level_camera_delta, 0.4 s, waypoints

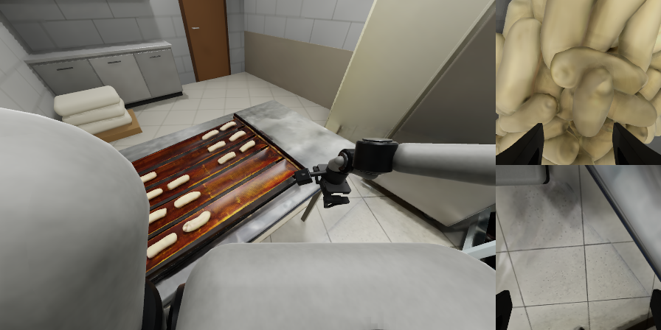R 250 446 297, 2 100 3, 1 -3 100, 89. L -643 454 -13, -23 95 -22, 29 -15 -94, 44. Base. Camera 568, 0 72 69, 100 0 0

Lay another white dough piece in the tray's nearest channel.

R500500500500500500500 L496523488498500500501 B500500500
